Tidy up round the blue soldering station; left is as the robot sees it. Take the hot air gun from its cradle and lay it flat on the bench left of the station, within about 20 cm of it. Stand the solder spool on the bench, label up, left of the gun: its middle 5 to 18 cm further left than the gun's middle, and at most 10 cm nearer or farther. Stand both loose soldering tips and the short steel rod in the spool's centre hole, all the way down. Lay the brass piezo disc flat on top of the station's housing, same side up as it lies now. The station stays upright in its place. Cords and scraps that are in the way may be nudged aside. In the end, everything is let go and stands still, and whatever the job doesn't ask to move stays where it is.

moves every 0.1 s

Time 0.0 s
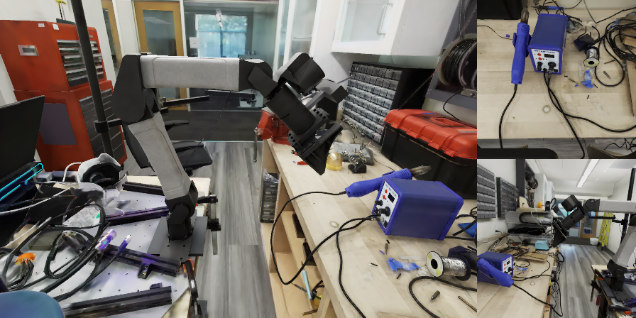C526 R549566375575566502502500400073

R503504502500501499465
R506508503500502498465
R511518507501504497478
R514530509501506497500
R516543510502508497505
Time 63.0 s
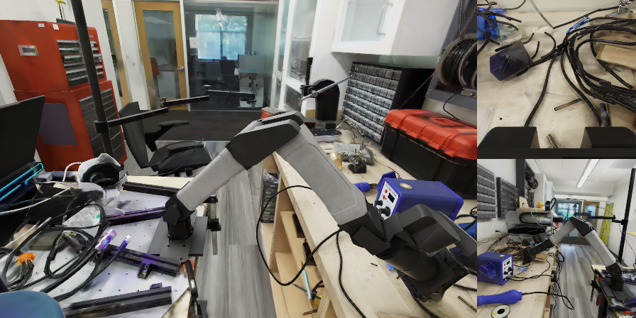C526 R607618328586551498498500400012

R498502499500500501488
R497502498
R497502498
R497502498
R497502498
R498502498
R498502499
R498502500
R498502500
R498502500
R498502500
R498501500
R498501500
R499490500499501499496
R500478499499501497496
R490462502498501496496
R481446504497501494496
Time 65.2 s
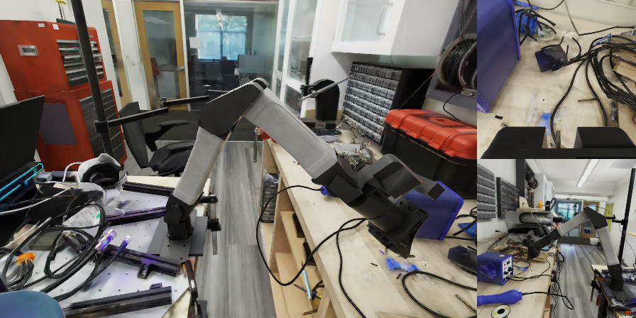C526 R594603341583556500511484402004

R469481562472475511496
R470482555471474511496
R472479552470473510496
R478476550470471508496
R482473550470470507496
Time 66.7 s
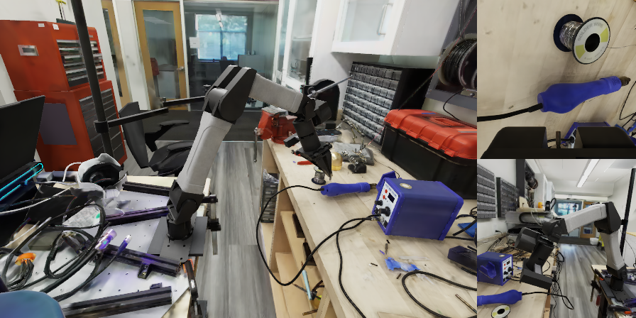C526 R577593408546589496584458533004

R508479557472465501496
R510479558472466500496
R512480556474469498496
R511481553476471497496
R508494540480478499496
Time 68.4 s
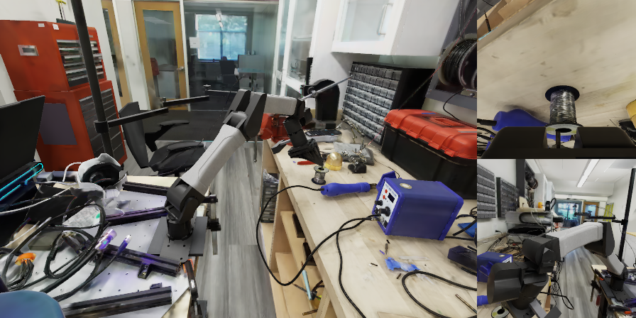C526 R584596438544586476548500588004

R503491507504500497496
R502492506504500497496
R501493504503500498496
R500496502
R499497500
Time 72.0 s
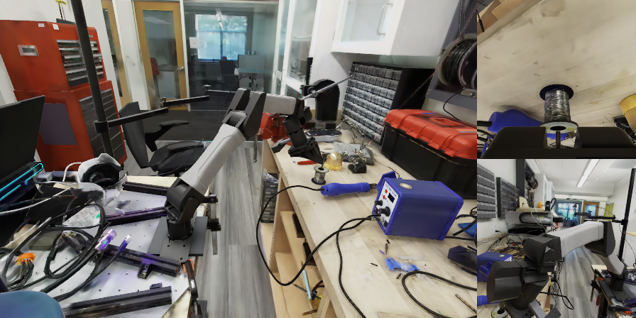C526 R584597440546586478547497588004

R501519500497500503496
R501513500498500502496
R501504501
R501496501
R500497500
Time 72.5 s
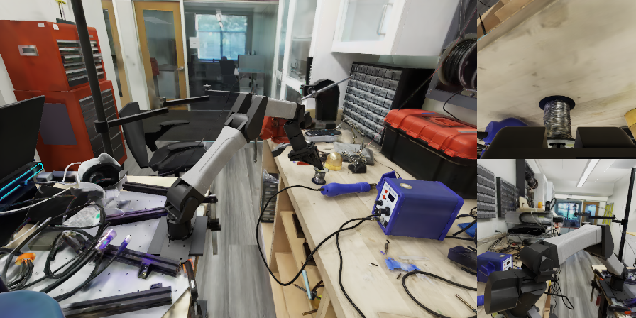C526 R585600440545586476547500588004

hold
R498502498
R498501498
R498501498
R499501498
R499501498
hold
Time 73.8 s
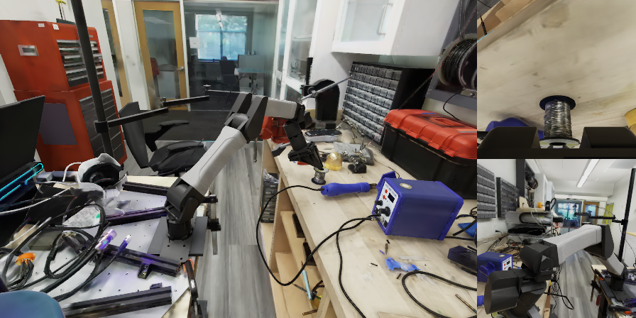C526 R584601440544587476547500588011

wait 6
R500487501502500498500
R501475502504500496500
R501456500507500494500
R501437498511501491500
R503439480520509494500
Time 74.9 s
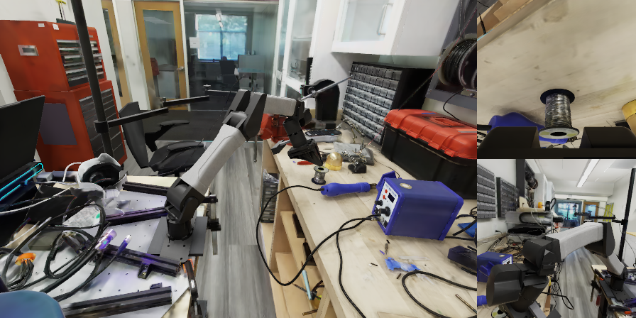C526 R584595440546587479548496588011

R504450462528516498500
R507472445534523503500
R511489439537527506500
R511497445539528507500
R509498454540527505500
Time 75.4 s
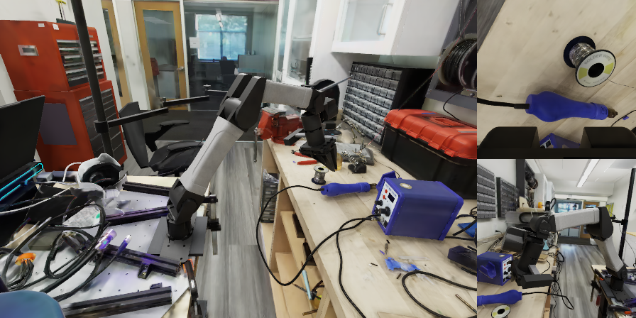C526 R585592413534594498575475562011

R508494459541527503510
R509490460542527502510
R512486458542528500500
R514486457541528499500
R513487457540527499500
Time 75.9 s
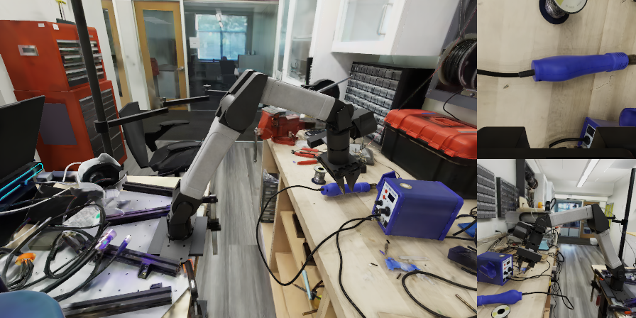C526 R584597389530591527593466512022

R514487458539526498500
R514486457539525497500
R515484456539525497500
R516482455538523496500
R517483454537521495500
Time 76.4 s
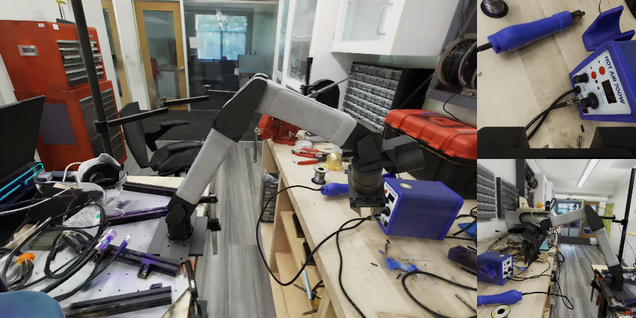C526 R586599366544574551589474461022

R516490458535518495500
R514499461534515497500
R516516473528510500500
R519528483522505502500
R521527494514502502500
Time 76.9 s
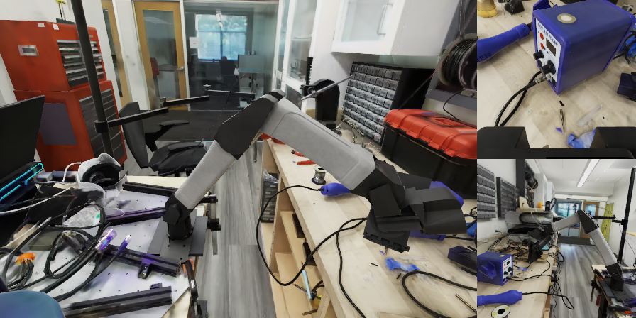C526 R588606351554556563578495438022

R524517501508499499500
R521501500503499496500
R519490499501499494500
R516488499500499494500
R515490499500500495500
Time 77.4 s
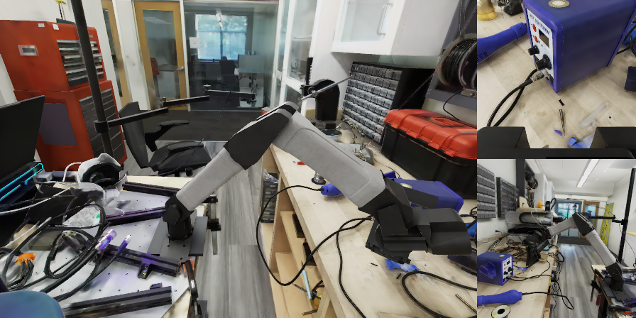C526 R590610352553553566578500438022

R514491499499500496500
R513492498499500496500
R511493499499499496500
R507498501
R502502502
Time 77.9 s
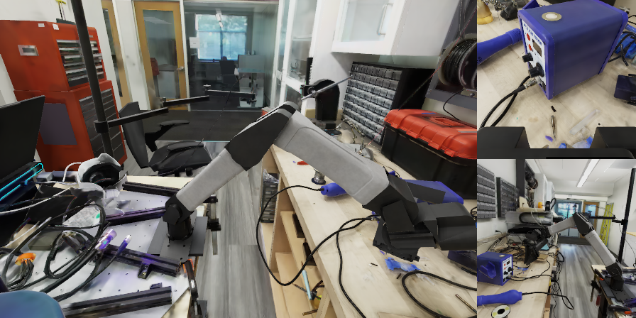C526 R594607351555551566578496438022

R500503502
hold
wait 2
R501501502
R503502504
R504503505500499500500
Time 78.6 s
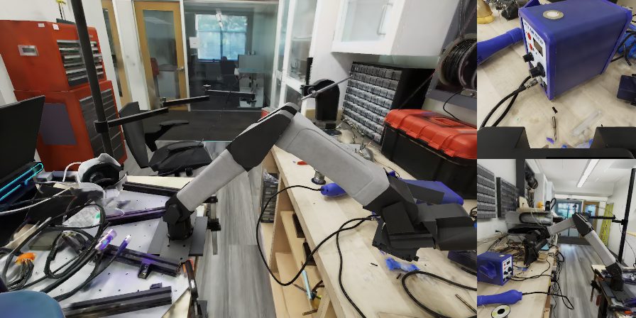C526 R594608352554551567579496439022

R505504507
R506504506500498500500
R505504506
R505503505
R504503506500498500500
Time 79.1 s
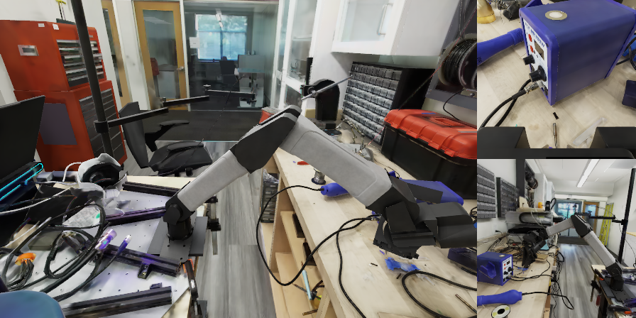C526 R596609355553551568580496440022

R504504506
R505504506
R503505507500498501500
R504504506
R503506504
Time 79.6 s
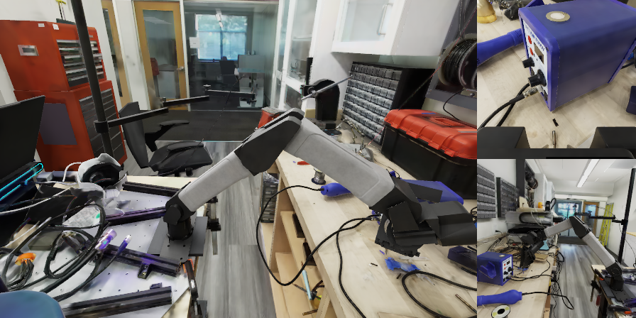C526 R598611357552551569582495442022

R500508502
R499510500500500502500
R499511499500500502500
R500512499500500502500
R500510499500500502500
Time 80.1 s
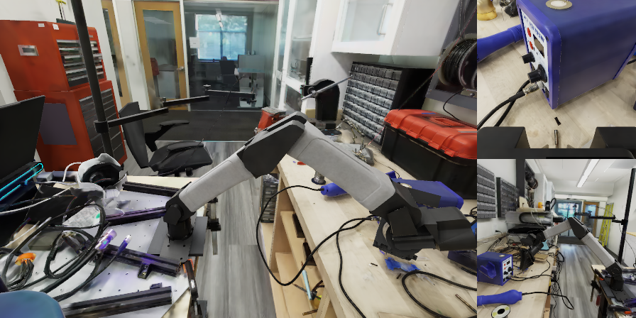C526 R598614358550551570582498443022

R500509499
R500509499500500502500
R500509499
R500509499
R499509500500500502500
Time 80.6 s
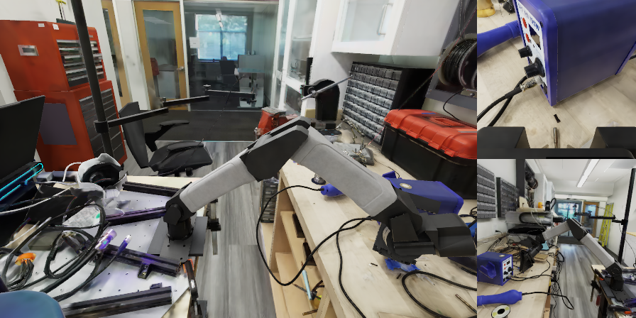C526 R598617358549552570582500443022

R499506499
R499504499
R499502500
R499502500
R499502500
R499502500
R499502499
R499502500
R499502500
R498502500
R498502500
R498502500
R498502500
R498502500
R498502500
R498502500
R498502500
R498502500
R498502500
R498502500
R498502500
R498502500
R499502500
R499502500
R498502500
R499502500500500501478
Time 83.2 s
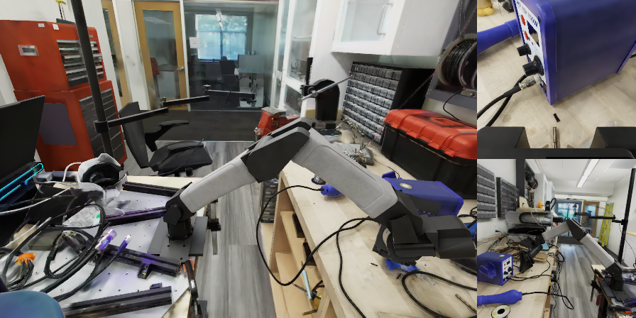C526 R598618358549552570582500443022

R499502500500500501478
R501501498499500499491
R502501497
R502502497
R502501497
R502501497
R502502497
R502502497
R502501497
R502502497
R502502497
R502501497
R502501497
R503490497498500497498
R504479496497501495498
R496462496496501493498
R488446495496502491498
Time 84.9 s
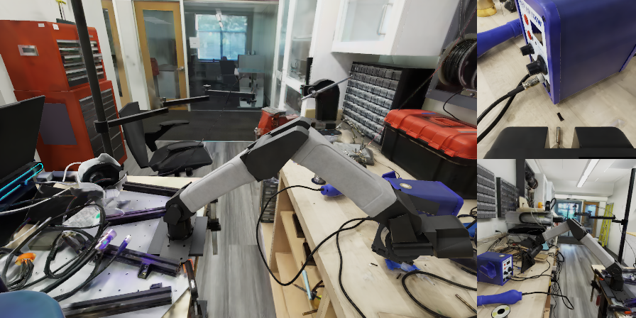C526 R597618358548552570582502443002

R484427504490500488498
R488409513485497483498
R493410530477491480498
R494421547472486482498
R491449558469482487498
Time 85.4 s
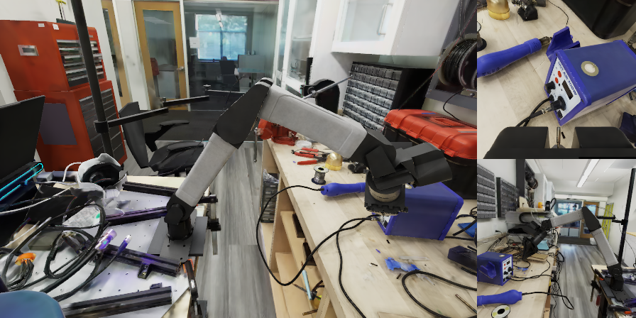C526 R593593368552560560584474453002

R487473557468482493498
R485486549467482495498
R485486542466483495498
R487479540466482492498
R490472542466480490498
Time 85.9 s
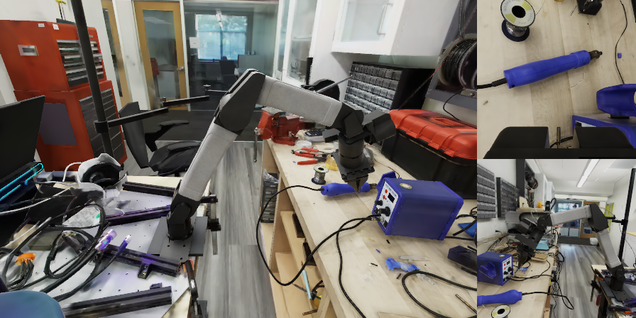C526 R588595391538582543592461494002

R494465543466479487498
R497462543467478486498
R497467542467478487498
R496474541466478489498
R497485542465478490498
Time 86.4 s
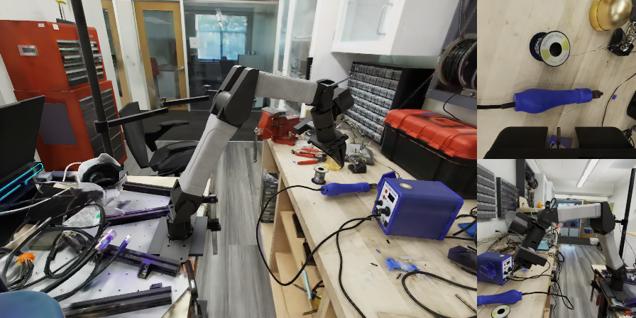C526 R587585413541589519579455542002

R495493542464478492498
R495495541464478492498
R496492542464478491498
R498489539467480490498
R499488536469482490498
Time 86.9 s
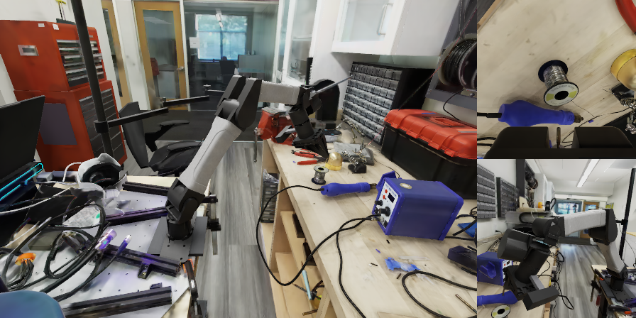C526 R584587432547588494558475578002

R500499525474487494498
R501510515478491498498
R502516504485495501498
R502517498491498503498
R503505497496499502498
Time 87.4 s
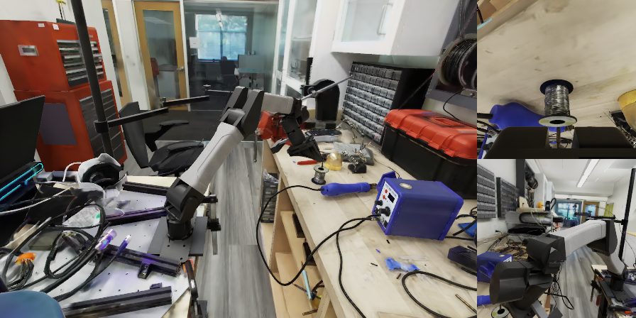C526 R584594440550583475545499589002

R503496499
R503492501
R503491502504500499498
R503491502504501499498
R503491502504501499498
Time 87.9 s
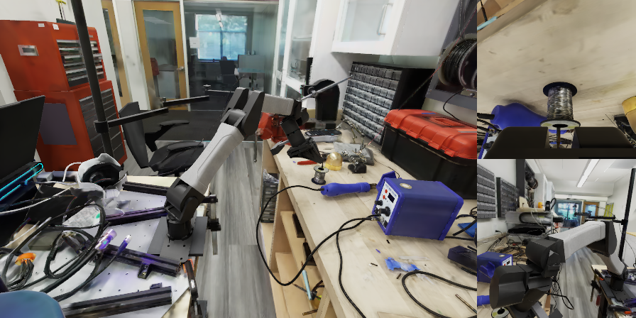C526 R584594440550582474545501589002

R503491502504501499498
R502495502503500500498
hold
hold
hold
